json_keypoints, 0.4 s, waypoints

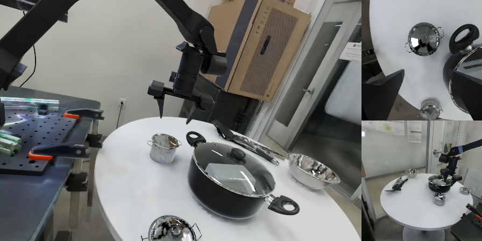R 424 41 183, 3 6 -100, 93 -36 0, 76. Camera 172 -444 391, 46 81 -36, 88 -38 27
{"arm": {"points": [420.4, 34.0, 302.9, 378.6, 58.4, 183.0, 468.5, 24.2, 183.3]}}

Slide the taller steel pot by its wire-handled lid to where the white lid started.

{"arm": {"points": [420.8, 35.0, 227.5, 379.3, 59.1, 107.5, 469.2, 25.1, 108.1]}}
